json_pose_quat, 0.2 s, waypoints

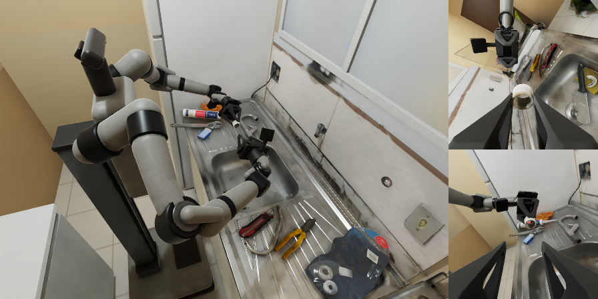R 408 -50 261, -1 100 0, 90 1 -43, 50. L 416 78 239, 1 -98 -20, -50 17 -85, 28. Camera 127 -670 854, 22 68 -70, 95 -30 0
{"right": {"position": [0.408, -0.050, 0.261], "rotation": [0.600, -0.597, -0.381, -0.373], "gripper": 0.050}, "left": {"position": [0.416, 0.078, 0.239], "rotation": [0.160, 0.201, -0.748, 0.612], "gripper": 0.028}}

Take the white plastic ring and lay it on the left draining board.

{"right": {"position": [0.409, -0.059, 0.253], "rotation": [0.567, -0.578, -0.420, -0.410], "gripper": 0.055}, "left": {"position": [0.425, 0.108, 0.214], "rotation": [0.134, 0.218, -0.816, 0.519], "gripper": 0.000}}
